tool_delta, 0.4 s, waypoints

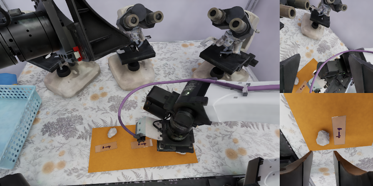R 123 510 188, -6 100 1, 4 -1 100, 38. L -58 173 261, 77 10 63, 59 -49 -64, 87. Camera 571, -1 79 61, 100 1 0

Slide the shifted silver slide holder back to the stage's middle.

R499500494501499500501 L500500500500500500501
